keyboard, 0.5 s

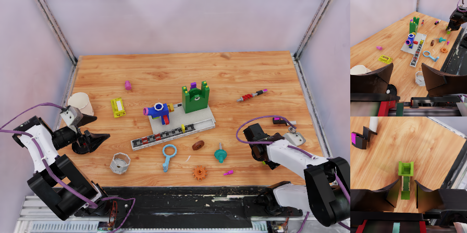R 356 930 366, 67 67 31, 43 -1 -90, 40. L -290 739 407, 76 21 61, 63 0 -78, 85. Camera 955, -3 86 51, 100 4 0

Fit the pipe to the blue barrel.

R> f1 x40
